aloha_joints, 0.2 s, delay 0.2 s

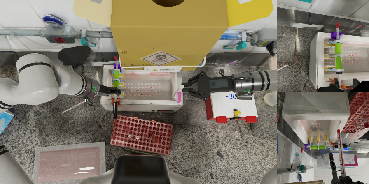R joints -99 -44 -39 -63 47 -102 226, 324 -143 318, -1 96 -29, -100 -2 -2, 9. L joints -72 -53 114 100 73 87 -247, 328 103 233, 17 -30 -94, 0 -95 30, 39. Camera 149 5 845, 29 0 -96, 1 -100 0
[-1.248, -0.919, 1.993, 1.749, 1.280, 1.510, -4.315, 0.63, -1.725, -0.771, -0.678, -1.092, 0.817, -1.784, 3.941, 0.15]

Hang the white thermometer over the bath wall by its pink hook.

[-1.248, -0.919, 1.993, 1.749, 1.280, 1.510, -4.315, 0.64, -1.749, -0.793, -0.667, -1.085, 0.846, -1.785, 3.949, 0.00]
